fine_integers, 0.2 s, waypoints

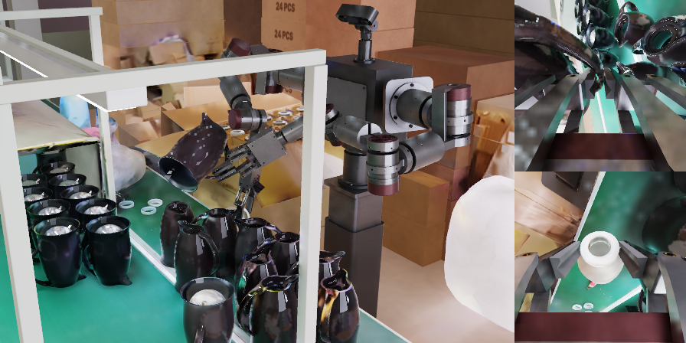R 334 -136 108, 9 -16 -98, 86 50 -1, 58. L 521 31 346, 68 -51 -53, -49 22 -84, 11. Camera 1329 1414 936, -53 -78 -34, -83 56 0
33351,-13578,10846,14847,25876,-1448,5786,52083,3107,34630,-12276,21280,-12582,1087

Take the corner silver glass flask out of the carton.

32364,-12071,8621,14754,25912,-1459,1697,52199,4059,34717,-11412,21314,-12340,0
